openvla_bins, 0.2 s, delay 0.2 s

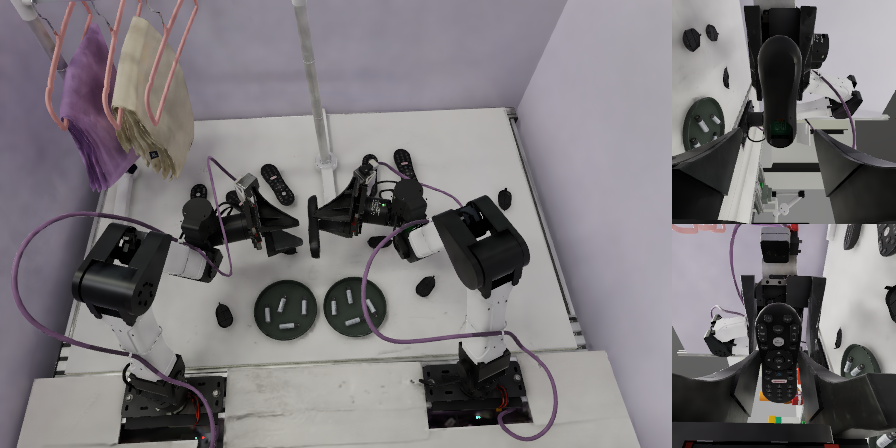R -34 -13 932, -99 -14 8, 0 49 87, 40. L -87 13 919, 97 -21 11, -1 -50 -87, 80. Camera 967, -1 -50 -86

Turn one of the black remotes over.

128 128 128 128 128 128 77 138 127 127 129 129 127 236
